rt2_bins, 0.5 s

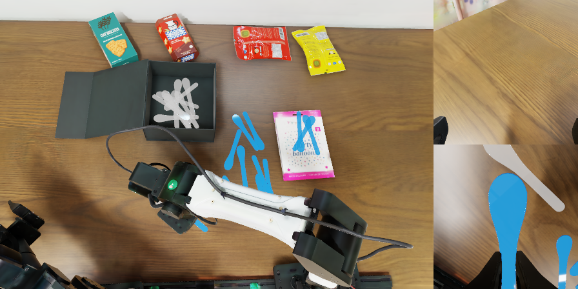R 168 40 89, -1 -2 -100, 70 -71 0, 11. L 181 430 141, 67 59 -46, 66 -75 1, 90. Camera 31 45 924, 33 -10 -94, -11 -99 7

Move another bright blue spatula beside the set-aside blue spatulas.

0 138 98 122 127 129 112 255 128 128 128 128 128 128 0
